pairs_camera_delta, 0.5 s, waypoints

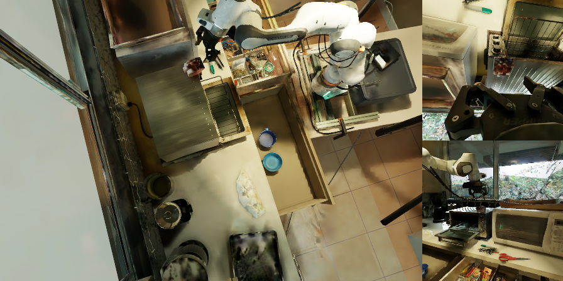R -47 -392 1248, -41 33 85, 40 90 -16, 88. Camera 1773, 0 -18 -98

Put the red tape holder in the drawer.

position x=-44 y=+41 z=+85 rotation rx=+0.4 ry=+1.2 rz=+1.4 grip=-1
